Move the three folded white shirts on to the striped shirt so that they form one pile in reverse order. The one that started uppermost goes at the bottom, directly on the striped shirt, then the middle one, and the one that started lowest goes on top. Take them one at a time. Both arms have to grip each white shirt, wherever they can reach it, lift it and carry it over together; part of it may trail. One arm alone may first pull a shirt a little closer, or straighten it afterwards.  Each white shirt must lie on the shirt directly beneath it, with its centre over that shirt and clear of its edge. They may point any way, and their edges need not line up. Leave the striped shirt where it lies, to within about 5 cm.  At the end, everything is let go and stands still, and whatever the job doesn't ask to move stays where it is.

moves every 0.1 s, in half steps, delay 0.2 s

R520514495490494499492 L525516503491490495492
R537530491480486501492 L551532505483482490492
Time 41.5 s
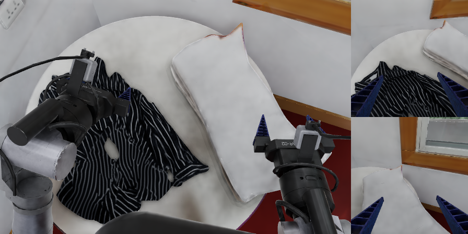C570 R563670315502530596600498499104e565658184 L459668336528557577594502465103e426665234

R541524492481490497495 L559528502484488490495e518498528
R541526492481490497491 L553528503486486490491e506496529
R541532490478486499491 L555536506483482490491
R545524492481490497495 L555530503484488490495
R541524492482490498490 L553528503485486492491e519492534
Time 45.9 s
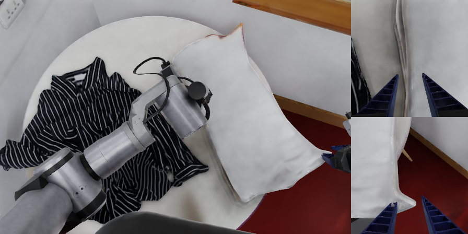C570 R603711303467586540589515543046e603630218 L512711340515588545585465540047e448648271

R504504501500500498460 L500508500498498500460
R502504500500500498460 L498506498498498502460e497492508
R502502500500500498467 L494506497498498502467e495494509
R500502498500500500487 L491510495498500502486
R499502496500500500491 L493508495498500502489
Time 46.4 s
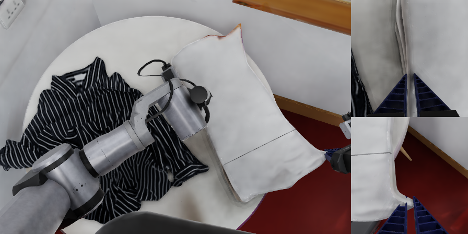C570 R603714303467586540589514543013e602632220 L513713340515588545585465540014e448647273

R499502496500500500491 L493508495498500502489
R500502498498500500491 L495508495498500502489
R500478498 L495482495
R500454498 L495458495
R505436503 L503436504
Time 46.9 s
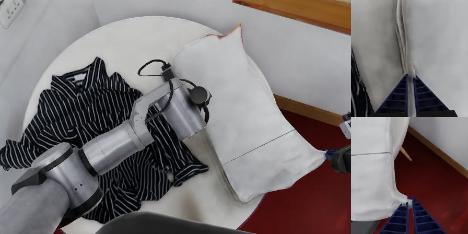C570 R603713303467586539589515543009e602631219 L512713340514588545585466540012e447646274

R507432507 L507428507e486474528
R505456505 L505454507e487480522
R505482505 L503480508504500499491
R505496503 L502494502502500500491
R505496503 L502494502502500500491
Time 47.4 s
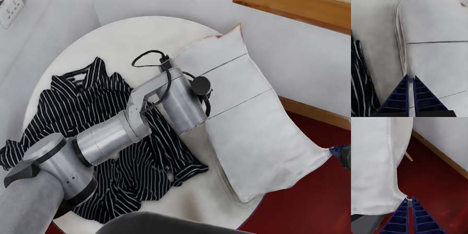C570 R602702302467586539589515543009e605627217 L511702339513589544585467541010e445643277

R505496503 L502494502
R505496503 L503496504
R503496504 L500496502
R503496504 L500496502
R502498502
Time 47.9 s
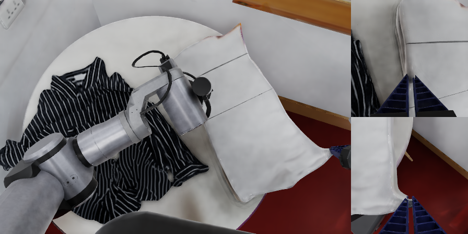C570 R603702302467586539589515543009e605626217 L512702339513589544585467541010e445643277

hold
hold
hold
R500454500 L500454500
R500408500 L498408500
R485390508 L483388506
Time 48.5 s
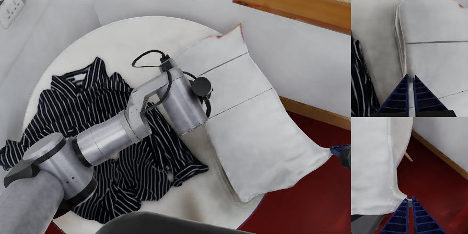C570 R602701302467586539589515543009e606626217 L511701339513589544585467541010e444643278

R467400509 L462398505500498498491
R447434511502494500491 L442434506
R441466514502494500491 L434462505502496500491e437484515
R435484511 L427484500500494500491e431488510
R431494512500494500491 L426492502
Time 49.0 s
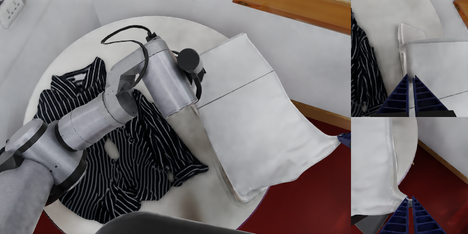C570 R595679305467586539589514543009e609618216 L503679340514589544584466542010e438637282

R431502512500494498491 L425502500500496500491
R429508512500494500491 L423506500500494500491
R456504506 L454504500
R456506506498496500491 L452504503e453484496
R443508508498496498491 L438504503500496500491e436480493
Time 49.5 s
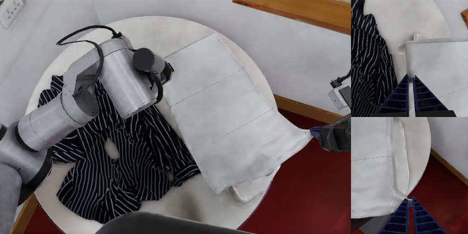C570 R580678308466586539588514546009e608620219 L487678340512588545583466544010e423637282

R425506514500494500491 L422510503500494502491
R456506506 L456508500
R456506506498496500491 L454504500
R443508508498496498491 L440502502500498500491
R427506512500494500491 L421508501498494502491e438482476
